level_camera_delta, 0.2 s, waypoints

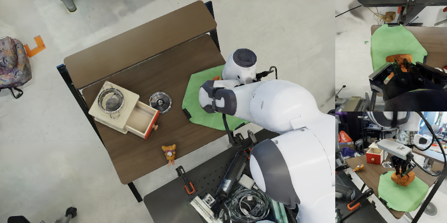R 221 1109 386, 1 100 -1, -87 0 -49, 27. Camera 1197, 0 96 28, 100 0 0

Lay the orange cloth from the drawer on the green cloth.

R498504503501500501473
